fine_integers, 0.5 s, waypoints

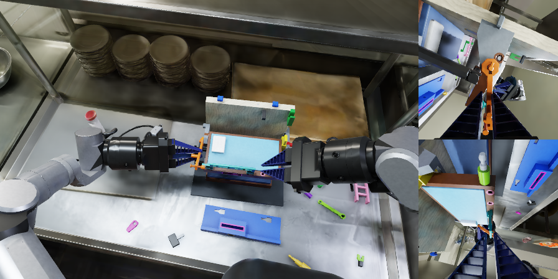R 411 -24 216, 12 69 -72, -97 -6 -22, 13. L 449 150 164, 27 -96 -8, 38 3 92, 16. Camera 95 54 851, 50 10 -86, 19 -98 0
41133,-2369,21599,-18403,15872,5001,1301,44879,15003,16442,15586,5363,-882,1577

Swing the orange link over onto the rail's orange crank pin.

41159,-2373,21596,-18392,15863,5017,1235,44485,14844,15684,15697,5419,-1023,1454
